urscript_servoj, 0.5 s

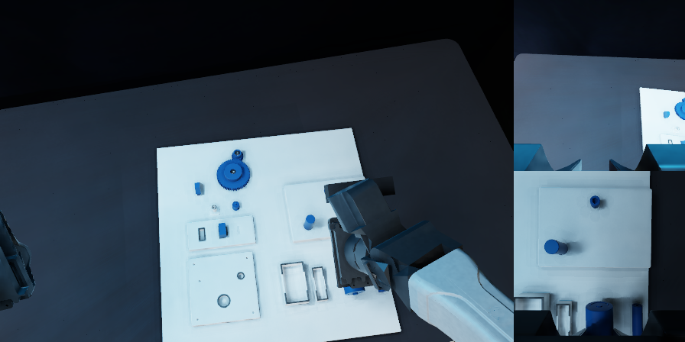R joints 14 85 52 -39 7 19, 263 -188 57, 33 -4 -94, -10 -100 0, 27. L joints -2 72 74 -41 -2 -1, 340 247 251, 77 1 -63, 1 -100 -1, 31. Camera 152 -4 769, 41 -10 -91, -23 -97 0
servoj([0.2525, 1.4752, 0.9031, -0.6810, 0.1209, 0.3317]) # right
rq_move(160) # right
servoj([-0.0312, 1.2500, 1.2851, -0.7231, -0.0311, -0.0104]) # left
rq_move(147) # left

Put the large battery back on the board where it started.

servoj([0.2587, 1.4860, 0.8517, -0.6059, 0.1184, 0.3128]) # right
rq_move(200) # right
